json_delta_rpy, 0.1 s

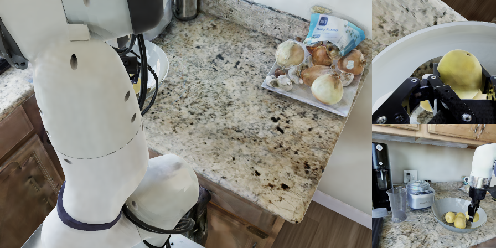R 373 321 86, -3 -1 -100, -50 86 0, 50. Camera -168 -206 846, 54 31 -78, 49 -87 0

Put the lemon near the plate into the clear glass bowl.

{"arm": {"position": {"x": 0.0, "y": 0.2, "z": -3.1}, "grip": 0.11}}
